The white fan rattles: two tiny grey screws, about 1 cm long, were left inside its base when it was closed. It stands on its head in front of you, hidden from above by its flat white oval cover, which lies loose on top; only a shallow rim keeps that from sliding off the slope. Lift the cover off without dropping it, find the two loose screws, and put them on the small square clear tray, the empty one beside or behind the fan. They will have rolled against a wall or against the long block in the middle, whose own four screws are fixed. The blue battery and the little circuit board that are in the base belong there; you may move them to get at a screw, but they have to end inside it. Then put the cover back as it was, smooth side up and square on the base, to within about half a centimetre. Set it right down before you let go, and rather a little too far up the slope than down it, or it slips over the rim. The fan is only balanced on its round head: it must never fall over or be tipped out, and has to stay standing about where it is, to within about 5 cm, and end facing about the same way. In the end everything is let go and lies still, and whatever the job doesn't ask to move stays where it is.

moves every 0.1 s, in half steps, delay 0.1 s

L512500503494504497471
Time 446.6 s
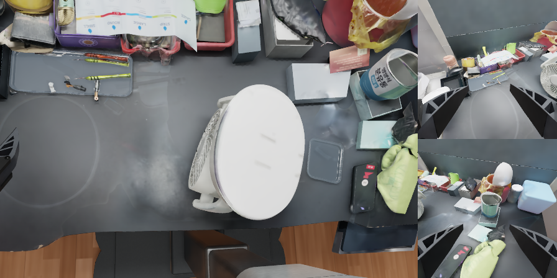C574 R651631282467561573591500541089e653559166 L444626278526556579595501468090e483611176

L524500504489508493471
L549500508477518488483e427462482
L569500512467526483500e397446485
L589502514457534482500
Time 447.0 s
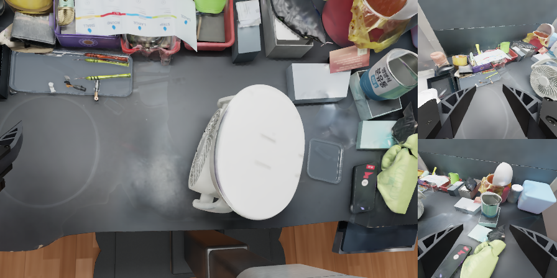C574 R651631282467561573591500541089e653559166 L451626280537562570592489461061e474607176

L599500517452538478500
L603498521452540476500e365428574
L600496523452538478500e352382589
L597496515452534480500
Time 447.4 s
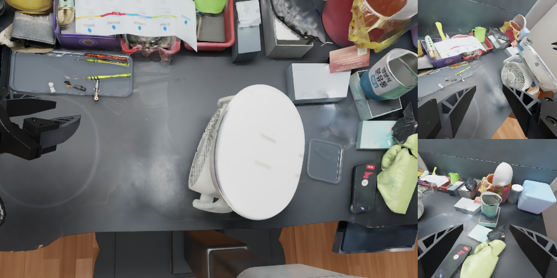C574 R651631282467561573591500541089e653559166 L475625284566569531572454448061e446589189

L598498505448534479500e390340635
L601488493449522481500e423346626
L589472490457508488500e457362601
L593456472465492491500e480394548
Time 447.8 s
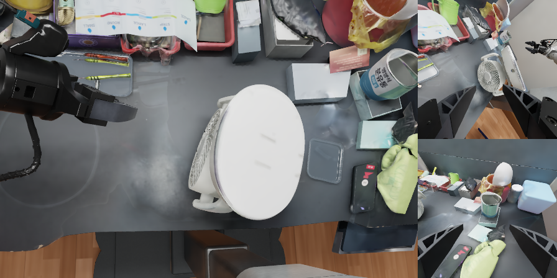C574 R651631282467561573591500541089e653559166 L493623284578563502557431456061e430567205

L592440462470480493500e492426497
L601446445466476493500e498446478
L615448428459472490500e501462470
L611450428461476492500e500472472
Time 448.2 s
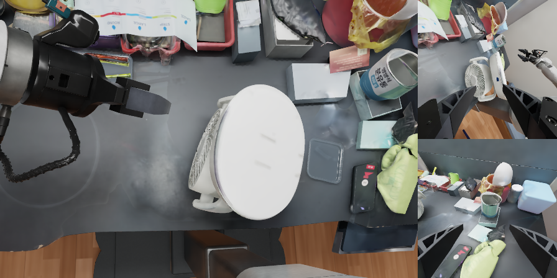C574 R651631282467561573591500541089e653559166 L505613283581558504557423469061e428555208

L595460428462482495500e500482474
L559480441474492498500e502488482
L523494468488498499500
L503502492
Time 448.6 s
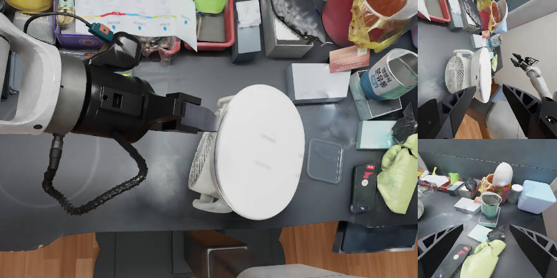C574 R651631282467561573591500541089e653559166 L517608275582557501556419486061e428553205

hold
hold
hold
L504508500500500498460
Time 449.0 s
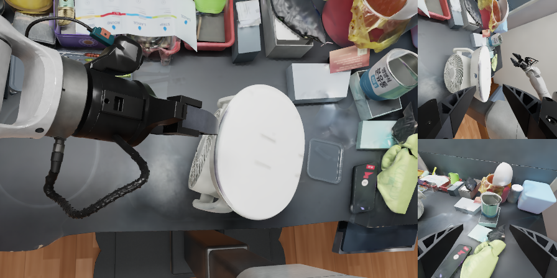C574 R651631282467561573591500541089e653559166 L517608274582557501556418487061e428553205

L508516501501500494460
L512530499497500490473
L514540499495500486493
L514544497495502486500
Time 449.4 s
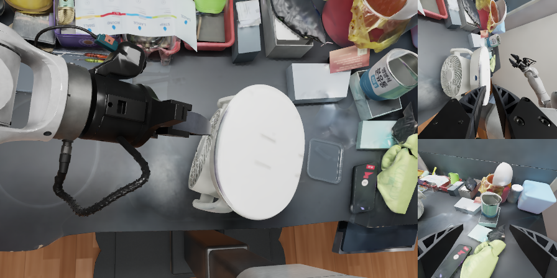C574 R651631282467561573591500541089e653559166 L520613275586550501550414487021e427553209

L516544497493502485500
L518534496495500492500
L519528494496500496500
L519516494
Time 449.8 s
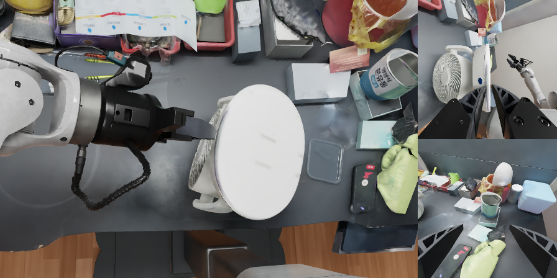C574 R651631282467561573591500541089e653559166 L523619275590544500544411489021e427553215

L519512492
L517502493
L515494493e501486512
L512490497e501486508
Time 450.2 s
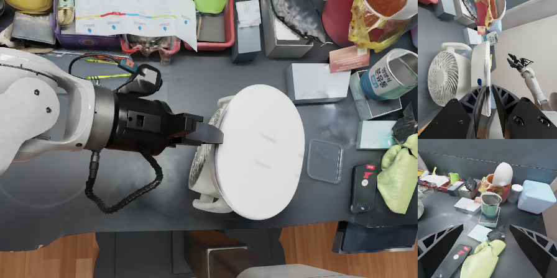C574 R651631282467561573591500541089e653559166 L526621273590543499543410491021e427552217

L512480505
L514482505
L516494499
L514500497500500500480
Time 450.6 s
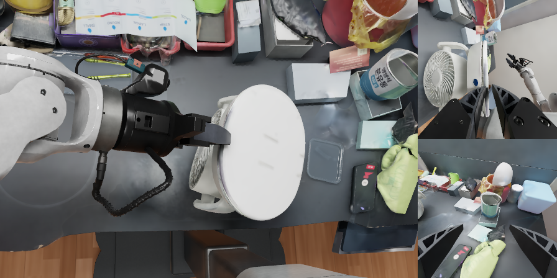C574 R651631282467561573591500541089e653559166 L528619273590544500543411489021e428551218

L510502495500502500480
L506502497500502500492
L502502496500500500493
L500502498498500500493
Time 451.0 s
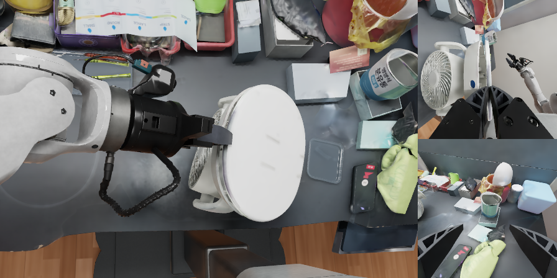C574 R651631282467561573591500541089e653559166 L530619273590544499544411489008e428551219

L500502498498500500493e502494504
hold
hold
hold
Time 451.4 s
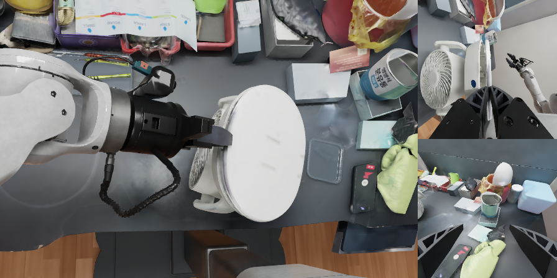C574 R651631282467561573591500541089e653559166 L530619273590544499544411489008e428550220

hold
hold
hold
hold
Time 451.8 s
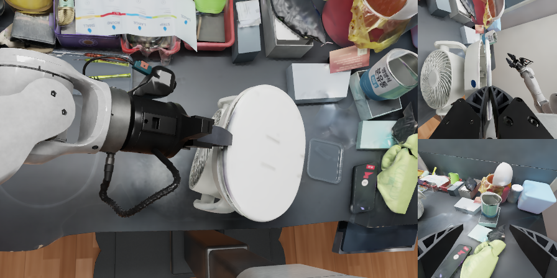C574 R651631282467561573591500541089e653559166 L530619273590544499543411490008e428550220

L502494500
L506488499
L508472497502498500493
L508458497
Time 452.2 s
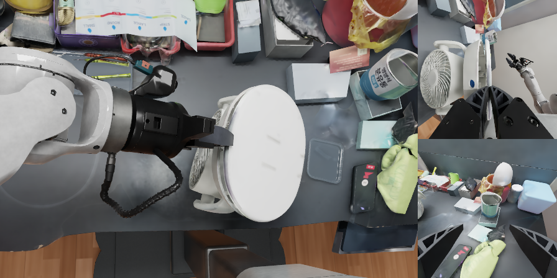C574 R651631282467561573591500541089e653559166 L531617272589545499545411490008e428552215

L488440499506486497493
L468430503508476495493
L441416509513460491493
L419412509517452493493
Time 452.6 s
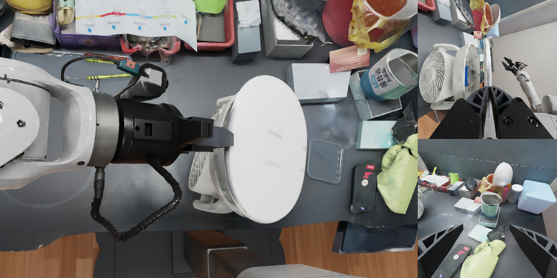C574 R651631282467561573591500541089e653559166 L525605271589543513545411492008e433561193

L401416505515446493493
L395424503512446495493e604496351
L392450500506448497493e601478378
L392476494502452496493
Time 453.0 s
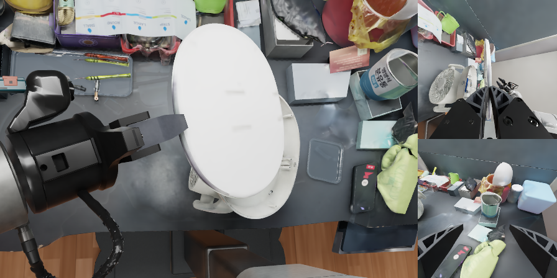C574 R651631282467561573591500541089e653559166 L504590272579537548543410500008e450567163

L390510492496454498493
L388538490490456497493
L388552490488458497493
L390556490486460497493
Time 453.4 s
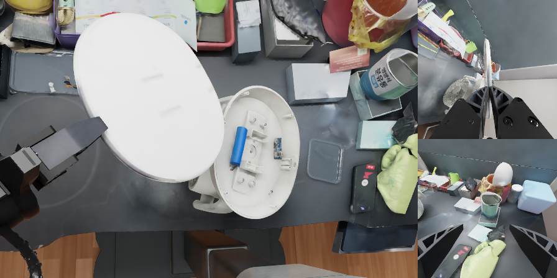C574 R651631282467561573591500541089e653559166 L485593271564538566540409514008e463564152

L402552493488466497493
L414546492490470497493
L440532495492478497493
L460520494494486497493
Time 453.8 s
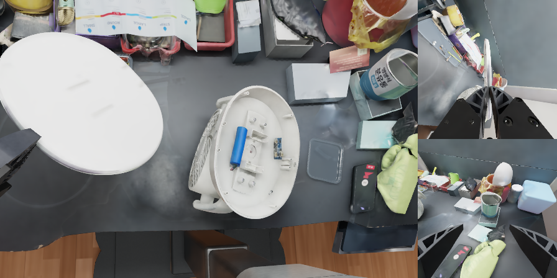C574 R651631282467561573591500541089e653559166 L466604270547543577532410531008e468564149

L482510496498494500493
L492504499e504510500
hold
hold
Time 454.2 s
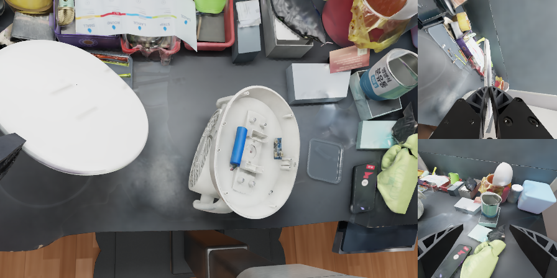C574 R651631282467561573591500541089e653559166 L463605269546544577532411533008e469564148

hold
hold
R486502501494498497460
R474506502488494495460
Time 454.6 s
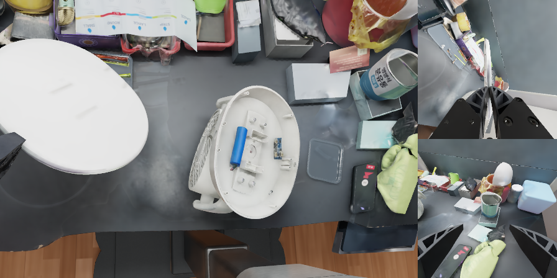C574 R650631282468562571591501541076e654558167 L463605269545544577532411532008e469564148

R443508505479488490460
R423514505469484485460
R393514511461476483472
R377516511456474480487
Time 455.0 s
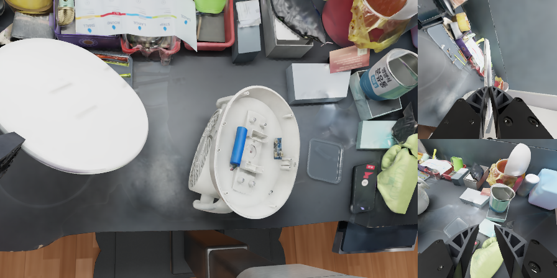C574 R637635282469580552588503548019e661557178 L463605269545544577531411532008e469565148

R368514512454472480500
R369514510456470480500
R372510499460472480500
R374510489469480483500
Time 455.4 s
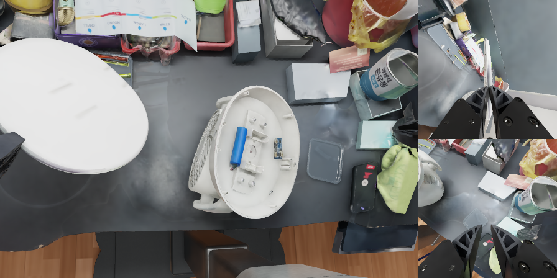C574 R613638283476595518580509559017e672556209 L463605269545544577531411532008e469565148

R418502491477482488500e491458652
R422490475475482486500e464412657
R417482465472484479500e427366686
R414476456474484474500e389350689
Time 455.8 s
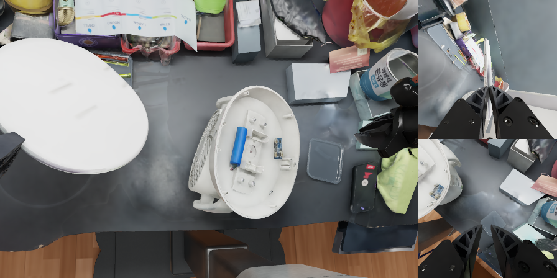C574 R595637280478597503575515564017e669548237 L463605269545544577531411532008e469565148

R414476456480484476500e366378655
R408478456482484480500
R401476461483484484500
R401478461483484486500
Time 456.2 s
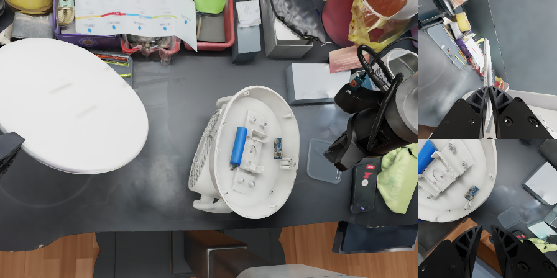C574 R576632270492598485572516568017e644525267 L463605269545544577531411532008e469565148

R401480461483486486500
R419496465487490489500e364470536
R435510468489490491500e384482522
R464524477495494493500
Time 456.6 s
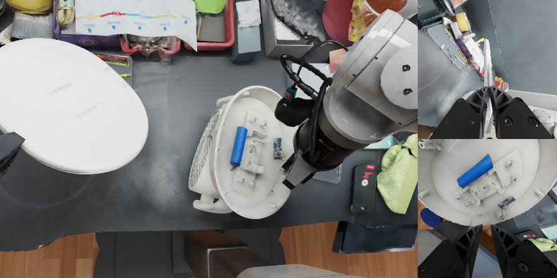C574 R558630261502596472568519571017e618519278 L463605269545544577531411532008e469565148

R478532480496496496500
R491528485
R499524494
R502514498e490498499
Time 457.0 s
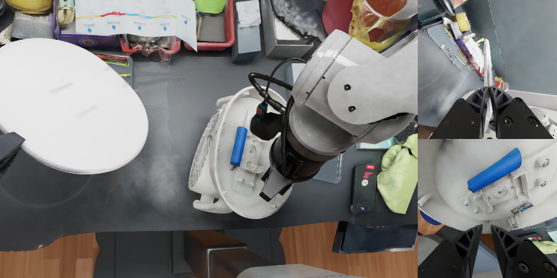C574 R554636257505595470567519572017e608521281 L463605269545544577531411532008e469565148

R502504500e490492497
hold
hold
hold
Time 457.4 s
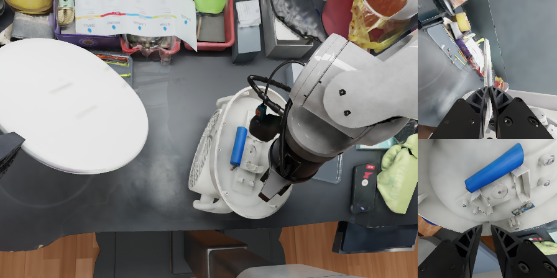C574 R554636257505595470567519572017e606521281 L463605269545544577531411532008e469565148

hold
R502508498
R503516494
R503526490
R505532488
R505530488
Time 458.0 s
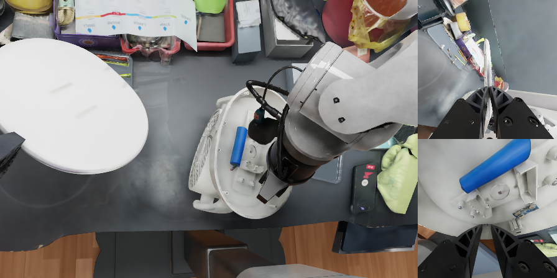C574 R554640257505595470567519572017e606523282 L463605269545544577531411532008e469565148

R503524488
R501518492
R501514494
R500508498
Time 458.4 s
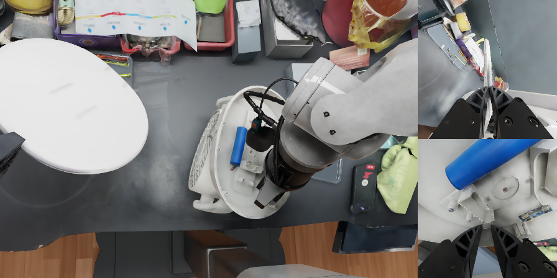C574 R555644255505595470567519572017e605526283 L463605269545544577531411532008e469565148

R500504498
R500502498500500500495
R500502498500500500495
R500502500500500500495
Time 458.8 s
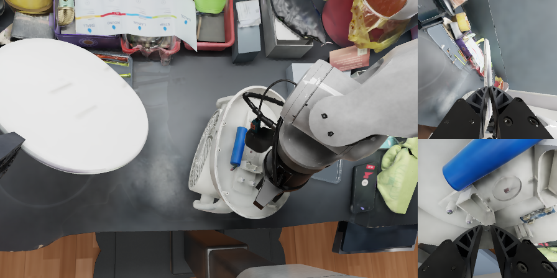C574 R555645255505595470567519572014e604527283 L463605269545544577531411532008e469565148

R500502500500500500495
R500502500502500500495
R500502502502500500495
R502500502502500500495
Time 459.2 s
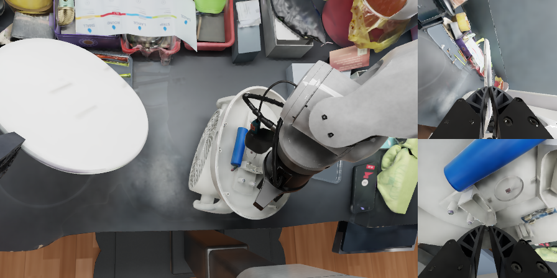C574 R555645254505595470567519572008e604527283 L463605269545544577531411532008e469565148

R500500504500500500495
R500500502500500500495
R500500500500500500509
hold
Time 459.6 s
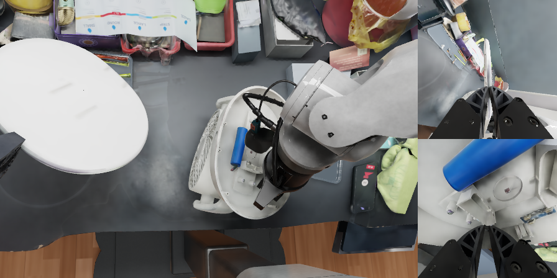C574 R555645254505595470566519572008e604527283 L463605269545544577531411532008e469565148

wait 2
R500498502
R500494502
R499480506
R497468508
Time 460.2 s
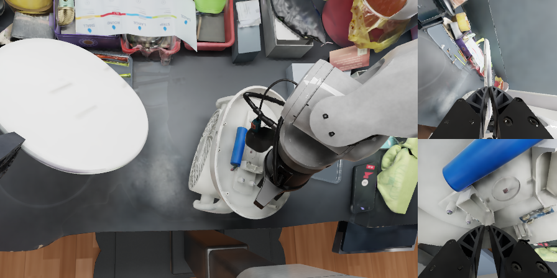C574 R555644255505595470567519572008e605526283 L463605269545544577531411532008e469565148

R495450514
R496436518
R508442525504502502500
R522456526506502503500
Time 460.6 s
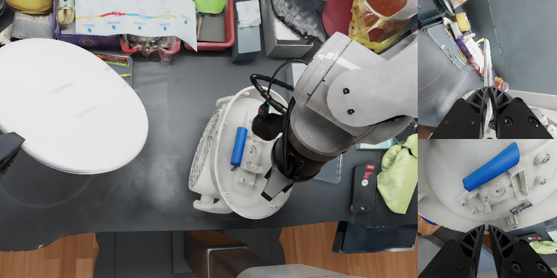C574 R555634258505595471567519572008e608519280 L463605269545544577531411532008e469565148

R554486525508504503500e550470474
R576514529512506503500e566486478
R598542525512508503500
R604556523512506505500
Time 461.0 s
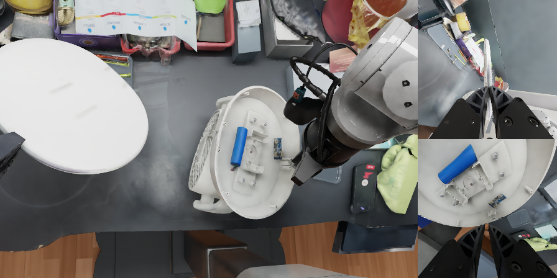C574 R566634266502598479568514572008e620516275 L463605269545544577531411532008e469565148

R605566521512506503500
R596568523512504503500
R592570524512502501500
R588572526512500499500
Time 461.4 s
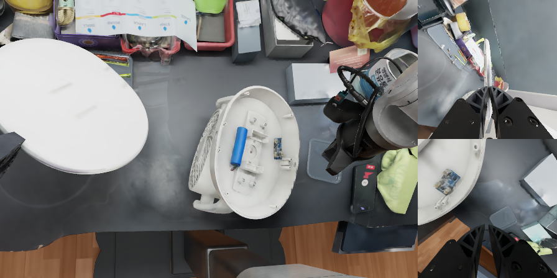C574 R587647273499600491569507572008e638524272 L463605269545544577531411532008e469565148

R576578525510500499500
R565582520508500499500
R545576512
R530568505502502498500
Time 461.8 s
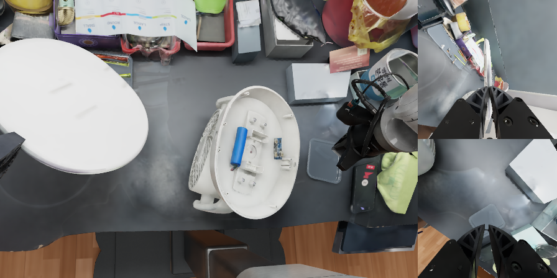C574 R601663278499600500568501574008e645533271 L463605269545544577531411532008e469565148

R514548503
R506534497
R500516500
R498504502
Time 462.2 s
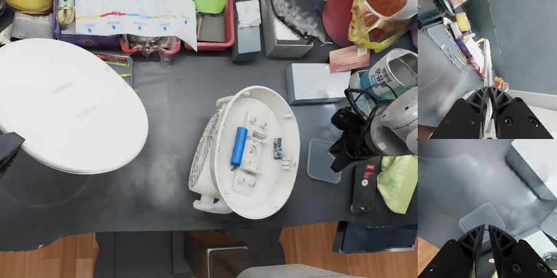C574 R603672279500600500568500573008e644540273 L463605269545544577531411532008e469565148

R498498504
hold
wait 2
R500506500
R500512500
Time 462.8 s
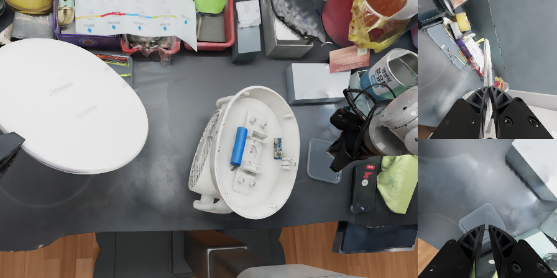C574 R603673279500600501568499573008e643541274 L463605269545544577531411532008e469565148

R500524498
R498532500
R500532498
R500530500
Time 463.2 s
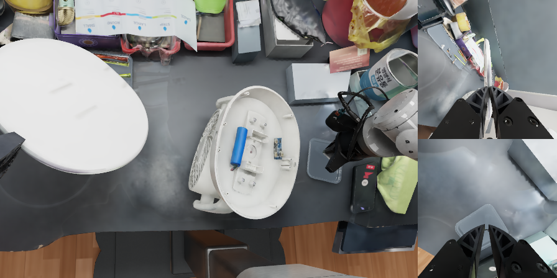C574 R603678279500600501568499573008e642544275 L463605269545544577531411532008e469565148

R500520500
R498512500
R498504500500500500519
R500500498500500500519
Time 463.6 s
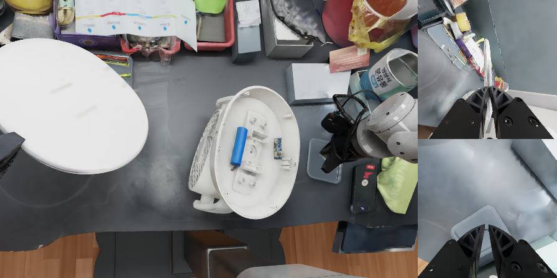C574 R603681279500600500568500573012e641546276 L463605269545544577531411532008e469565148

R500484500500500500511
R500468498
R496446496500502502500
R493428493500506502500
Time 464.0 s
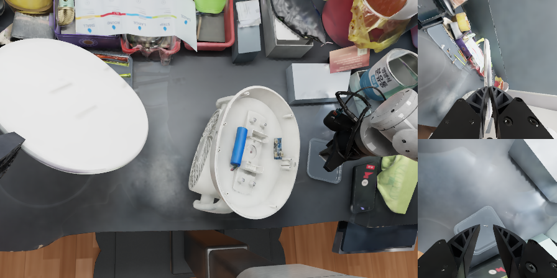C574 R603676279500600501568500573026e642543275 L463605269545544577531411532008e469565148

R474414494502516504500
R459406488501524506500e540460455
R437400486503534510500e536468457
R423400487505542512500
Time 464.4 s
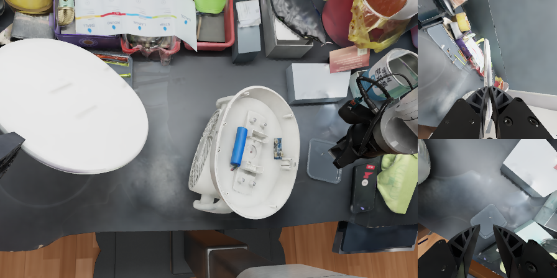C574 R595656277497600502581502559026e648533268 L463605269545544577531411532008e469565148

R415402488503542512500
R413406488503542512500
R407414490503540512500
R405424488501538512500
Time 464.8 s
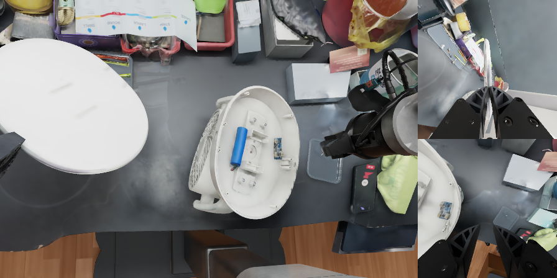C574 R578637275489599505595509529026e647528266 L463605269545544577531411532008e469565148

R398436491499536510500
R394444493499534510500e480568546
R392450494497534510500e495648556
R386450490492538517500
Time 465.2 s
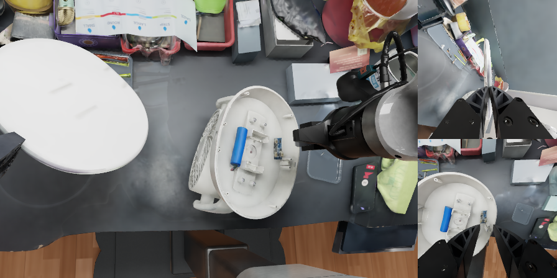C574 R558626274486599508599514502026e640533273 L463605269545544577531411532008e469565148

R398466493495532516500
R416486495497524510500e441556537
R444512495497514506500e454552524
R462528497498506504500
